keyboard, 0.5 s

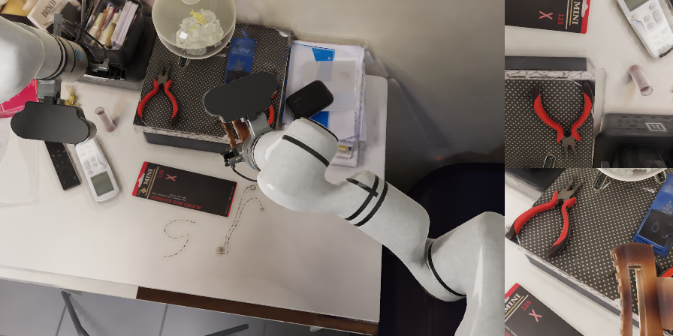R -17 750 335, -21 88 42, 91 2 42, 37. L -244 679 442, 5 88 47, -99 -1 12, 44. Camera 889, 0 93 37, 100 0 0

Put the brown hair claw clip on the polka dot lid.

R> a44 f19 w54 i3 q2 j1 x37
